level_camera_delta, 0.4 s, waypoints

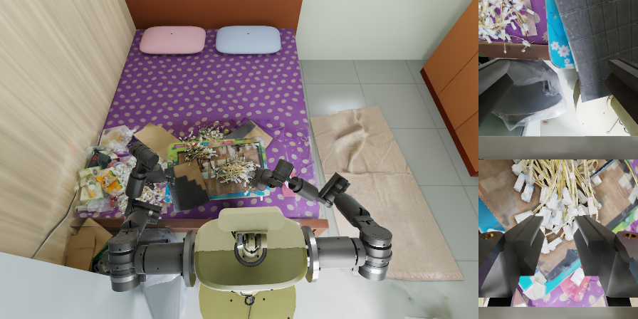R 54 1179 574, -22 84 50, 45 -36 82, 28. L -402 1189 516, 2 100 -5, 100 -2 5, 78. Camera 1299, -1 87 50, 100 1 0

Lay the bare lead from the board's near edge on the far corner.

R486508479488561515502 L500500500500500500500
